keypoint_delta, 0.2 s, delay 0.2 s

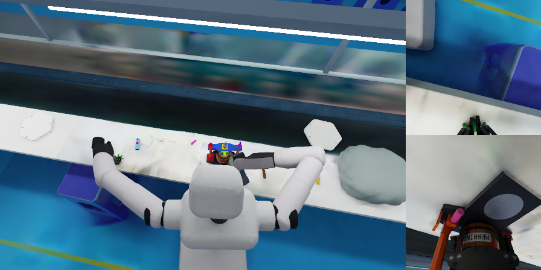R 118 1247 480, -20 91 36, -87 0 -48, 61. L -574 1285 490, 0 100 0, -99 0 -11, 4. Camera 1297, -2 88 47, 100 2 0

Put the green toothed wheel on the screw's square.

R511491481496501499504501503 L501480499504500500495500500
